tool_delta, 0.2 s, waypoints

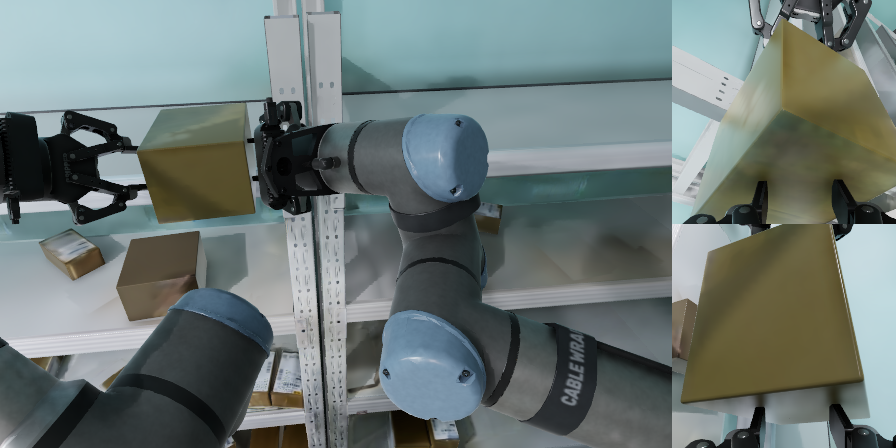R -113 254 548, -69 30 66, -6 -93 36, 48. L -261 257 531, 75 30 59, 10 83 -54, 47. Camera 696, -1 55 83, 100 2 0

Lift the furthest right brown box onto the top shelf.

R504514520501501499499 L489483496500500499499
